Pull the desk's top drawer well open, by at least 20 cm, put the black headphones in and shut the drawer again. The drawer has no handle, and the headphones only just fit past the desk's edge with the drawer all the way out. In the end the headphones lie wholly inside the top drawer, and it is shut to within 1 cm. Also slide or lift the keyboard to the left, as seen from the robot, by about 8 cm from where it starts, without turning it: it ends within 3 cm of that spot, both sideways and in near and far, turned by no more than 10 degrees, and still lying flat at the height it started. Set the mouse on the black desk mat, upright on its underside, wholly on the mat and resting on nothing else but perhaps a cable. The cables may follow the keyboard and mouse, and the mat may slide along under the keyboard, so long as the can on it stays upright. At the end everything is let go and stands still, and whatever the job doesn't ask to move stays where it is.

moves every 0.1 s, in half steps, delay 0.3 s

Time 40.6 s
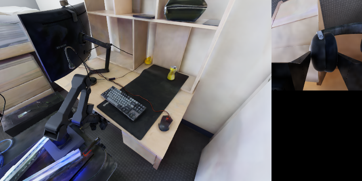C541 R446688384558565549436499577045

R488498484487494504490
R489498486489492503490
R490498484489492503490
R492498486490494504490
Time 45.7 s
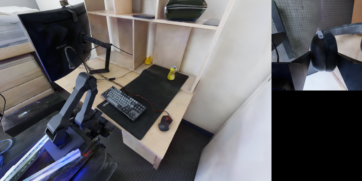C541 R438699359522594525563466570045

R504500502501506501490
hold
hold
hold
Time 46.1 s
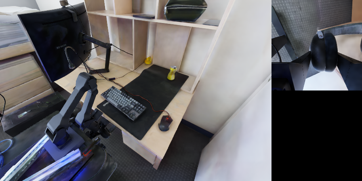C541 R439699359522594524570467563045

hold
R497502500503504500490
R492502500503506500490
R486502500501508501490
R486502503503508503490
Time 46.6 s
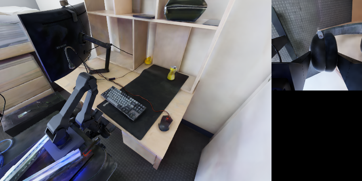C541 R439699359522594524570467563045

R486502500503508503490
R485502495501506501490
R482502493499506501490
R486500494497506500490
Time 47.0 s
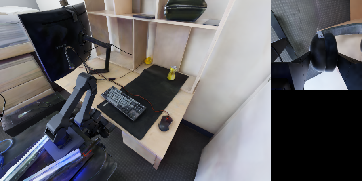C541 R437700360523594526574466558045

R487500493497506500490
R487500490497504500490
R488500487494504500490
R488500487493504498490
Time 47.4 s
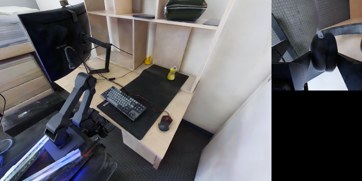C541 R434700360524594525576466555045

R489498486493502498490
R489498486493502498490
R490498487493502498490
R492500486492502497490
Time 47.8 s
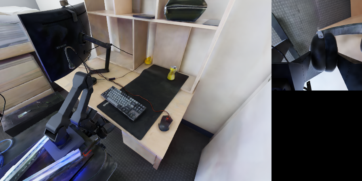C541 R432699359526594523577466554045

R492500486493502498490
R493498490494502497490
R495500491
R497500491
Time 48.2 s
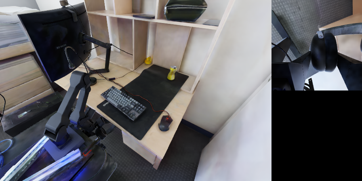C541 R431699357528594519577466555045

R499500493
R500500494
R499500493
R499500496
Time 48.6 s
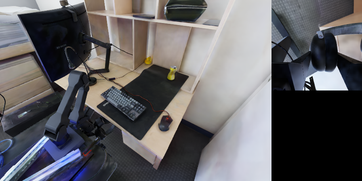C541 R430699356529594517577467555045

R499500496
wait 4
R498502504500498503490
R493502507500494506490
R490504513501490507490
R486504514503486509490
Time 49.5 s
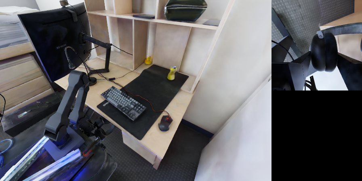C541 R430699356529594517577467555045

R487504521504480507490
R491502528506476506490
R509498533508470500490
R525496532511468495490
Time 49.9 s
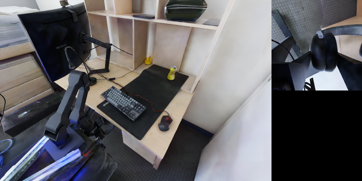C541 R429700357523596518575471559045

R539498526509464486490
R542502521505462482490
R542502512499464479490
R534502506496466479490
